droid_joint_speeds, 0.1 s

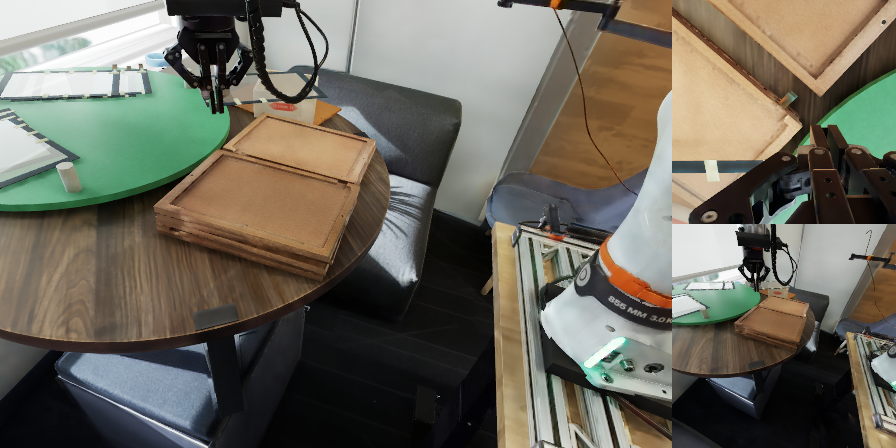R joints 10 22 -12 -97 5 118 41, 654 4 125, -3 1 -100, 69 72 -1, 8. Camera 295 485 391, 21 -74 -65, -93 -36 12

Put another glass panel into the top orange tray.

[0.07, -0.08, -0.17, -0.15, 0.04, 0.05, 1.03, 1.00]
